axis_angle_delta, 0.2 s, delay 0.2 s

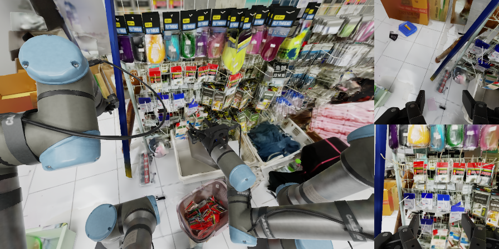R 377 53 771, 88 46 -13, 47 -88 0, 72. L 251 384 905, 44 33 -83, 66 -75 5, 64. Camera -83 75 1274, 66 3 -75, 8 -100 2

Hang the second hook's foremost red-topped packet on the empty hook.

right position: 3.4 3.5 1.3; rotation: 0.15 -0.26 -0.95 2.8; gripper: 7.3
left position: 0.0 0.0 0.0; rotation: -0.42 -0.58 0.70 0.1; gripper: 6.4
